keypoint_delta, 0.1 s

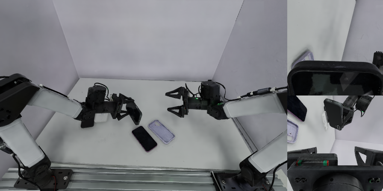R 135 463 493, -92 24 31, -23 -97 6, 99. L -64 508 505, 84 37 39, 30 -93 23, 75. Camera 652, 1 65 76, 100 -2 0

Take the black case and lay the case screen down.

R478500510473469488505463478 L519483509498469482536432512
